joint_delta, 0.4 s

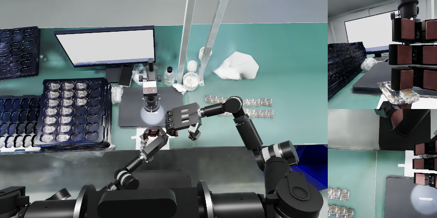R joints 142 -71 -127 -68 97 79 -64, 373 -190 230, -79 30 -54, 61 45 -65, 74, tips -30 89 165, -12 167 191, -17 191 168, -15 210 139. L joints 73 102 142 56 131 -3 128, 426 24 78, 44 -4 -89, -82 39 -42, 0, tips -14 -101 156, -23 -89 112, -29 -107 88, -29 -126 64. Camera 60 -48 1466, 34 -2 -94, -4 -100 1

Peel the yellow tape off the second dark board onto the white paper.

Rt500500500i501501500m500500500r501501500 L478475542502430416429500t499500500i500500500m501500500r500500500
